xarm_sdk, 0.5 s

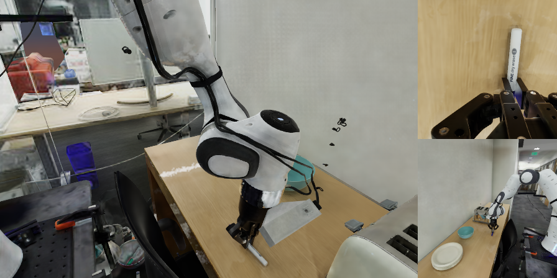R 532 -117 15, -2 14 -99, -99 -11 0, 13. Camera 266 -456 514, 39 80 -46, 90 -44 -1
arm.set_servo_cartesian([531.8, -117.3, 14.9, 179.7, 8.1, -83.9])
arm.set_gripper_position(121)

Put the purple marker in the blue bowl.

arm.set_servo_cartesian([567.5, -95.3, 59.3, 182.1, 7.9, -87.4])
arm.set_gripper_position(0)
